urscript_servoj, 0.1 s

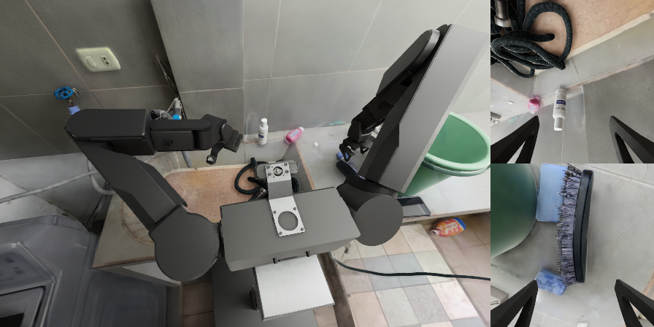R joints 40 151 21 -108 51 -9 -33, 411 -444 127, -18 -17 -97, -27 96 -11, 82. L joints 105 -36 -98 129 -69 -56 52, 491 79 218, 34 -25 -91, 57 82 0, 74. Torso joints 12. Base. Camera -13 107 781, 58 -11 -81, -18 -98 0
servoj([0.7067, 2.6372, 0.3664, -1.8774, 0.8929, -0.1503, -0.5764]) # right
rq_move(47) # right
servoj([1.8381, -0.6226, -1.7077, 2.2559, -1.1991, -0.9833, 0.9093]) # left
rq_move(65) # left
set_torso([0.012])
set_base([0.000, 0.000, 0.0000])

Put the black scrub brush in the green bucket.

servoj([0.7174, 2.6295, 0.3705, -1.8806, 0.8992, -0.1474, -0.5703]) # right
rq_move(46) # right
rq_move(66) # left
